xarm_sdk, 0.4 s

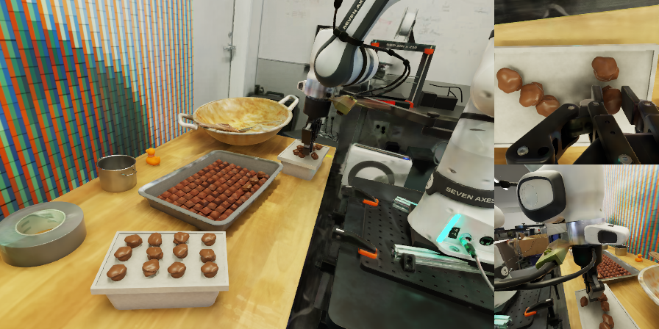R 367 -158 90, 0 0 -100, 4 100 0, 21. Camera 213 680 414, 35 -83 -43, -90 -43 9
arm.set_servo_cartesian([367.1, -158.1, 90.2, -180.0, 0.2, 177.9])
arm.set_gripper_position(212)

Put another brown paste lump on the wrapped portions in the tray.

arm.set_servo_cartesian([365.9, -156.8, 123.9, -180.0, 0.1, 177.6])
arm.set_gripper_position(207)
